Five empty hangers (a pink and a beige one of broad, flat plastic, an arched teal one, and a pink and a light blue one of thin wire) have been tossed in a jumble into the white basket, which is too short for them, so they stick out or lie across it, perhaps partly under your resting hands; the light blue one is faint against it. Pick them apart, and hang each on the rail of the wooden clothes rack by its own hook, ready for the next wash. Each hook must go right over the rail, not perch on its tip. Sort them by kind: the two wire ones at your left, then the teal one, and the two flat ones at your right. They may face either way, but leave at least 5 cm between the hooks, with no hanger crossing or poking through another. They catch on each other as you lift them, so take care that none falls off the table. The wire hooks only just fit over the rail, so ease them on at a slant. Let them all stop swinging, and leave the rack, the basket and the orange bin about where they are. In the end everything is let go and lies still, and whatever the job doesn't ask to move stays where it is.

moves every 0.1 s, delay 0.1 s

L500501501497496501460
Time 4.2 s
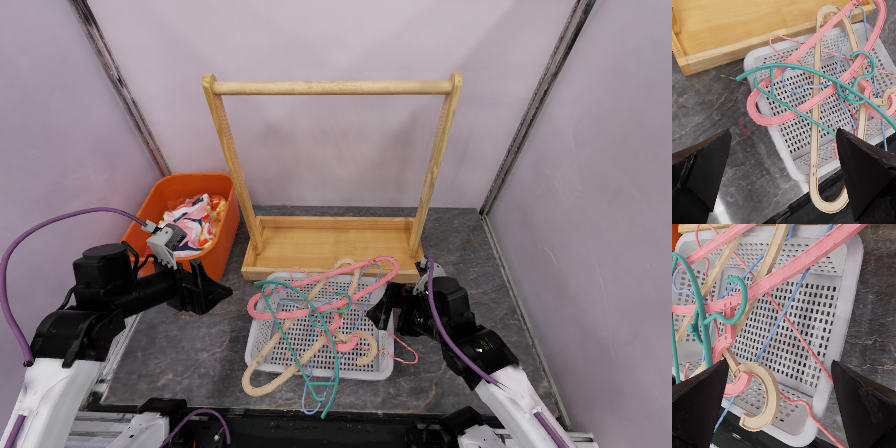C547 R523668337451554569583554516085 L435643337555543572584473453086

L500502501495491501460
L504502501493489502465
L507499502494487502491
L510495502494486503494
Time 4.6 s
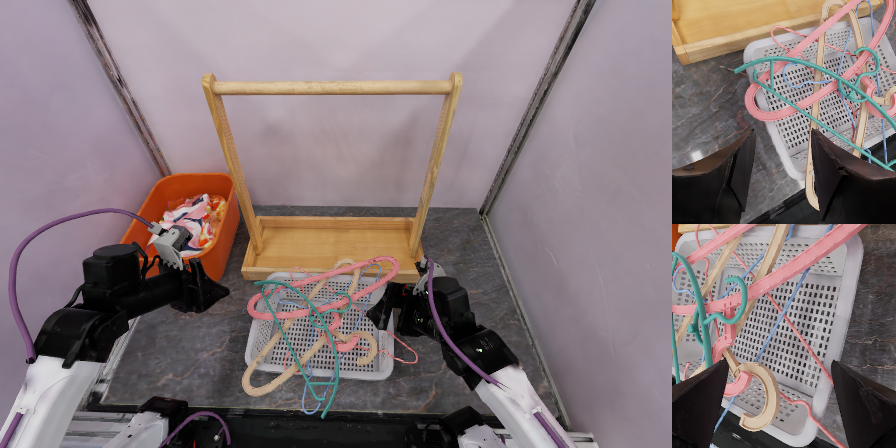C547 R523668337451554569583554516085 L437646336550550570586471459040

L512491503496485503500
L514489502497484502500
L514490502497483502500
L516491501497482502500
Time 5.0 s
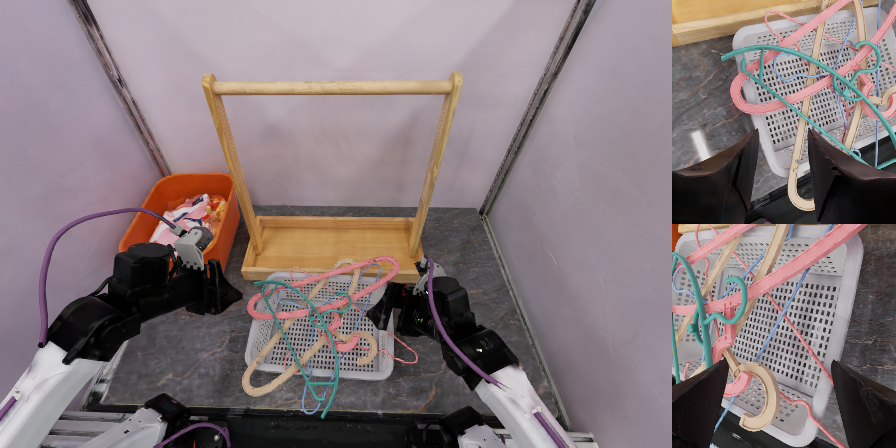C547 R523668337451554569583554516085 L445647334544557569590473465039

L518491501497482502500
L520493499498481502500
L521494497499480502500
L524496495500478502500
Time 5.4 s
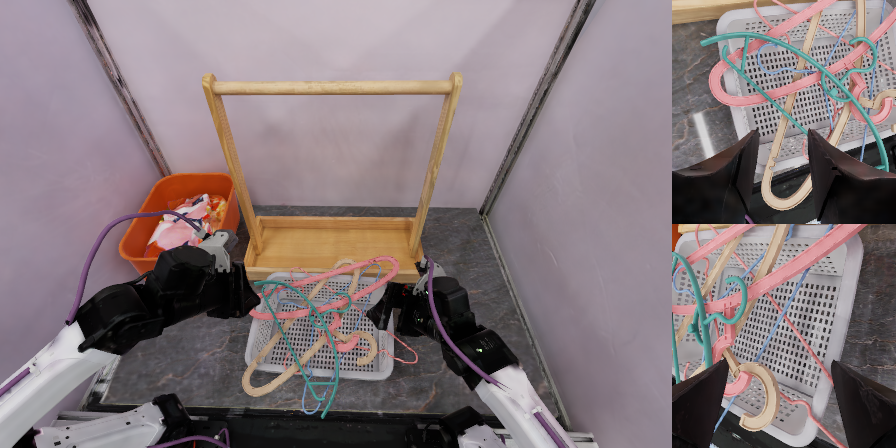C547 R523668337451554569583554516085 L455649331534565568594477475039

L526496493500477502500
L514492498502480500500
L514495497503481500500
L515497495504481501500
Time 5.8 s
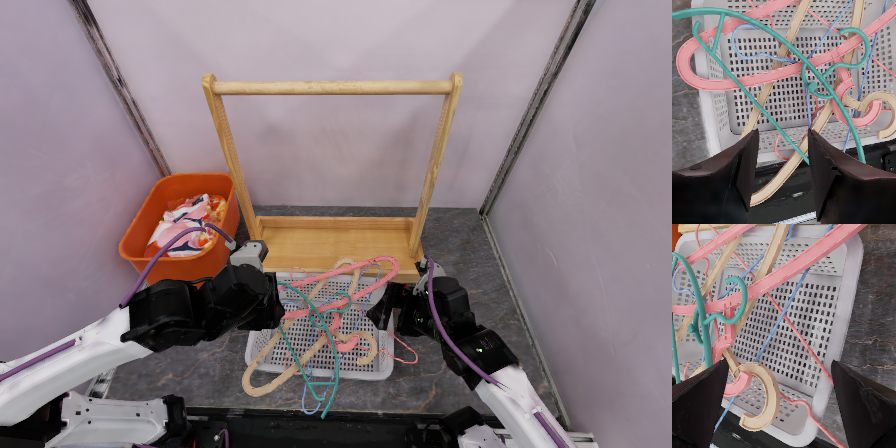C547 R523668337451554569583554516085 L465651327522569569597481488039

L522497491504483502500
L528501488504485502500
L524504489504484503500
L523503488505485502500
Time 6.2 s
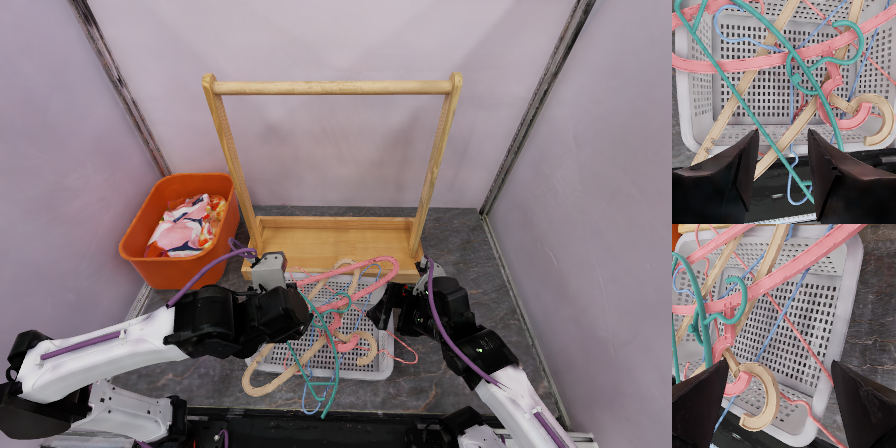C547 R523668337451554569583554516085 L476655321513570571599485497039

L524503487506486502500
L522504487507487503500
L519503489507488503500
L515501492507490503500
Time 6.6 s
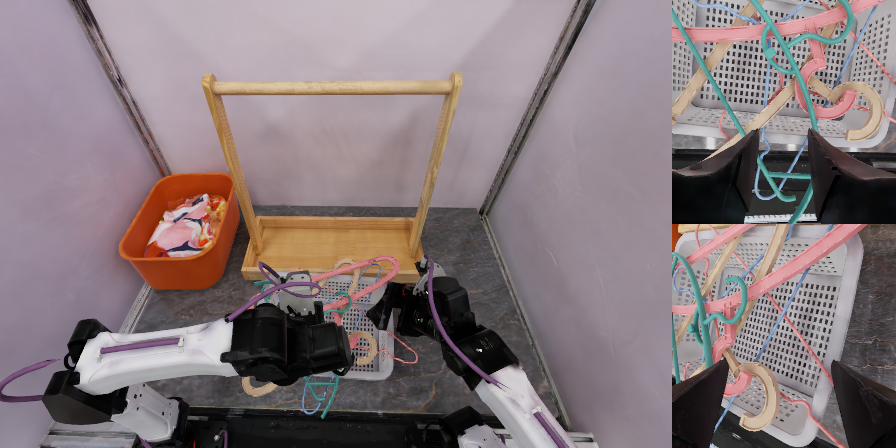C547 R523668337451554569583554516085 L487660314504569572599489505039

L510499496506492502500
L507497498506494502500
L505495499506496502500
L503494500506497502500
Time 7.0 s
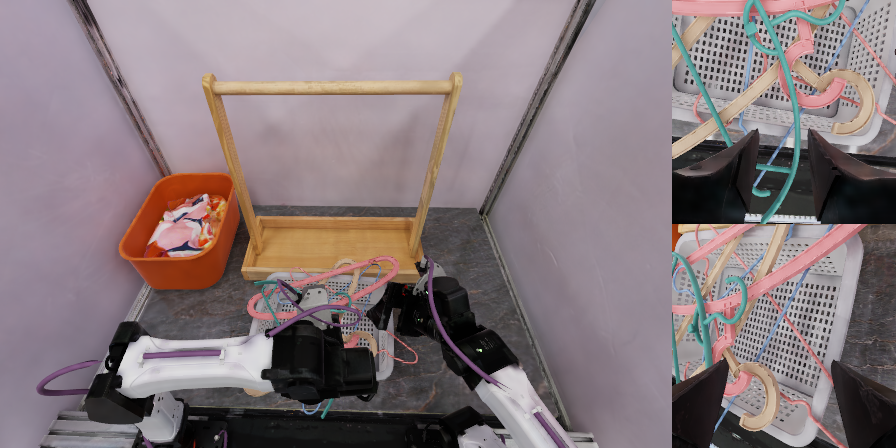C547 R523668337451554569583554516085 L492663311500569572599489511039

L502494501506498502500
L501493502506498502500
L502493502505498502500
L502493502505499502500
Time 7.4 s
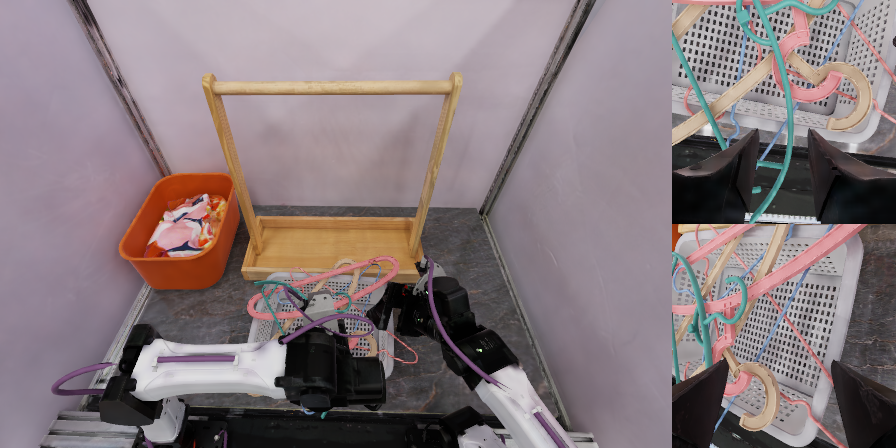C547 R523668337451554569583554516085 L495665309498569572599490512039

L502494502505499503500
L500494502505499503500
L499492503505500502500
L496491504505500502500
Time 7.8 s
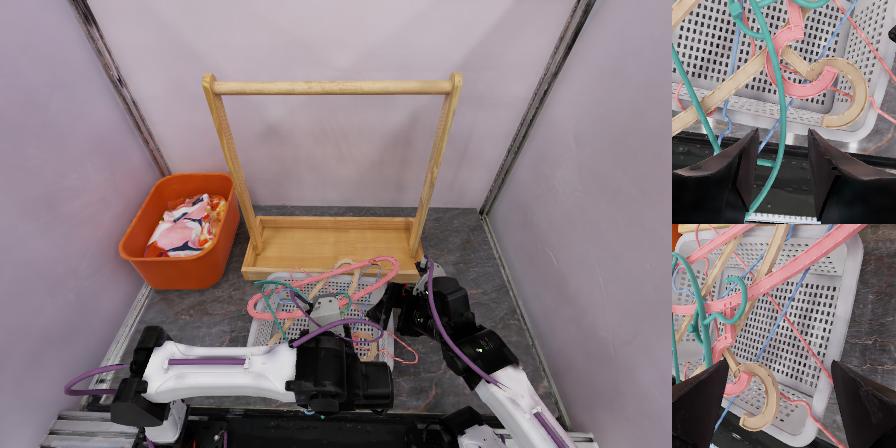C547 R523668337451554569583554516085 L496666308497569572599490513039

L495490505505500502500
L495490505505500502500
L495490505505500502500
L496490504505500502500
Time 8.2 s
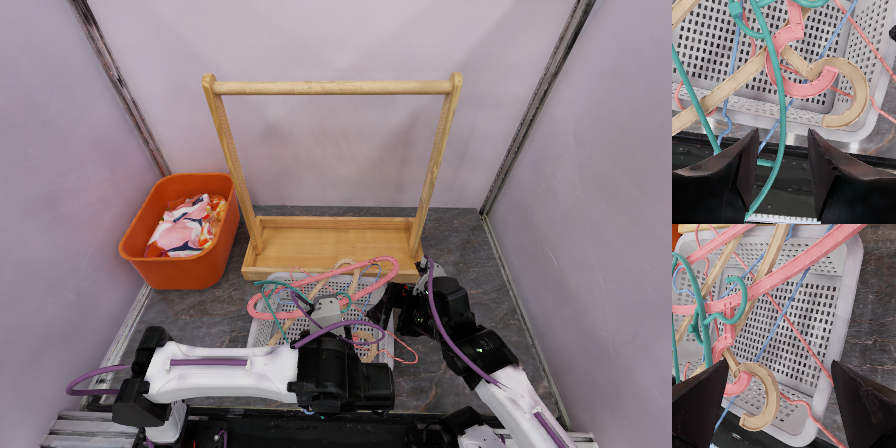C547 R523668337451554569583554516085 L496665309497568573599491513039

L497492503504500501500
L498496502
hold
hold
